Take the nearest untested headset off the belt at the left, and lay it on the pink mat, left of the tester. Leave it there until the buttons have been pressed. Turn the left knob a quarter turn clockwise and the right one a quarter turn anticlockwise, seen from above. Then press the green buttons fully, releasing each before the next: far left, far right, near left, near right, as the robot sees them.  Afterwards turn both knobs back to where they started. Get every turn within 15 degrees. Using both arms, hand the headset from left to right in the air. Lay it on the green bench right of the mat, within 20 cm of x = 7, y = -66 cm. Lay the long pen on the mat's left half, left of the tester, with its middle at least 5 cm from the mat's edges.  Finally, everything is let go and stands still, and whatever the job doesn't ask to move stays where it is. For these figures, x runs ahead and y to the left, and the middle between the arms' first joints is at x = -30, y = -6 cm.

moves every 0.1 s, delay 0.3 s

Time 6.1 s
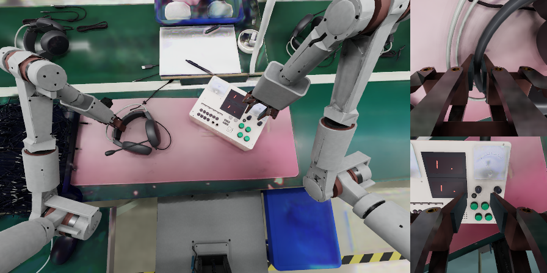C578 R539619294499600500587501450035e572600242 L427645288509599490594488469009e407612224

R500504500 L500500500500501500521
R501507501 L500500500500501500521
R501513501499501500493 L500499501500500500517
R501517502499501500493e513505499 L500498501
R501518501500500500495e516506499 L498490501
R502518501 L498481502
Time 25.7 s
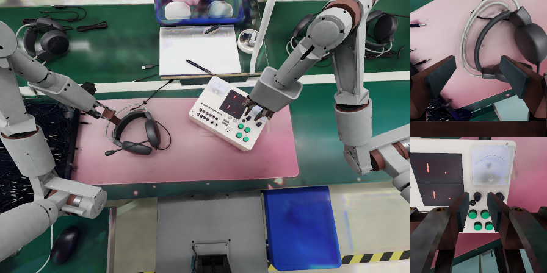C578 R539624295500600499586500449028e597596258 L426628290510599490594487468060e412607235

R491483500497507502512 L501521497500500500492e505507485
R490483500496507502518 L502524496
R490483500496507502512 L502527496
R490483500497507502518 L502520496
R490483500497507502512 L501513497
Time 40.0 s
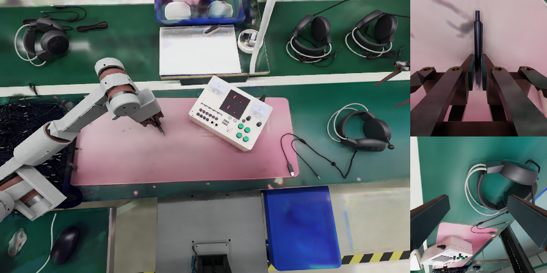C578 R645620309478595477541488410077e664579248 L457648294500600500585500553009e392598246

L500499500500501500531
L499499500500500500524
L500499500500500500506e506505496
L500488500500500500511e510504498
L501479500499500499511
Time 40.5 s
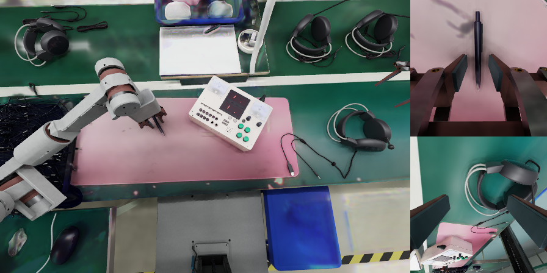C578 R645620309478595477541488410077e664579248 L457648294500600500585501552036e392598246

L502465501500500499527
L501454501501500500521
L501462502501501500523
L501473502500501499512e512496509
L501486501500500499507e509500503
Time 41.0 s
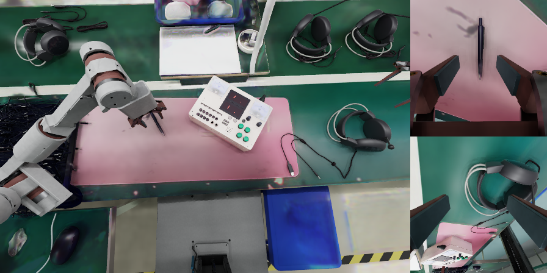C578 R645620309478595477541488410077e664579248 L456637294499600499585502553062e396598248

L502496500
hold
hold
hold
hold
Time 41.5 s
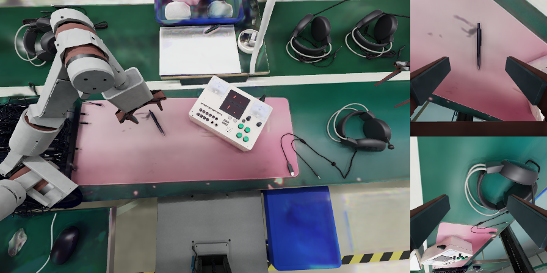C578 R645620309478595477541488410077e664579248 L457627294500600499585501553078e400596252

hold
hold
hold
hold
hold
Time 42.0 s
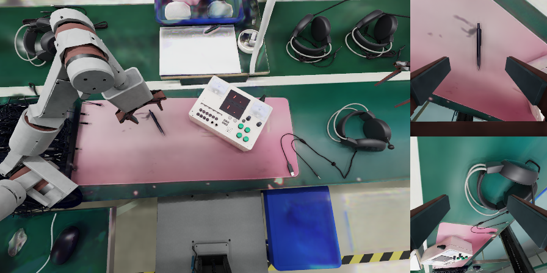C578 R645620309478595477541488410077e664579248 L457627294500600499585500553078e400596252

hold
hold
hold
hold
hold
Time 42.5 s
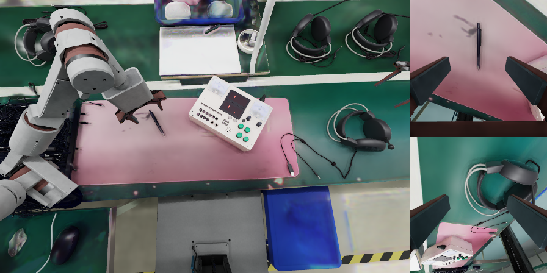C578 R645620309478595477541488410077e664579248 L457627294500600499585500553078e400596252

done
